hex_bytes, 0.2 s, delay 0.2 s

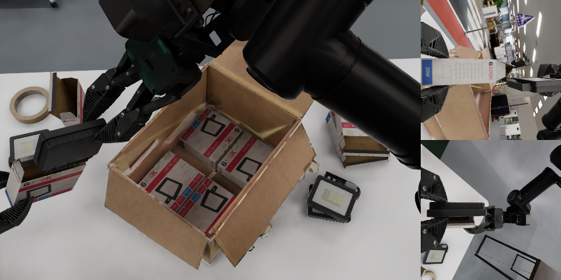R -156 469 275, -72 63 -30, -50 -17 85, 22. L -311 634 252, 86 4 50, 49 18 -85, 37. Camera 838, 0 88 48, 100 0 0

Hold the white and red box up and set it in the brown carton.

800800800800800800ECE7FA803805800800800CA9
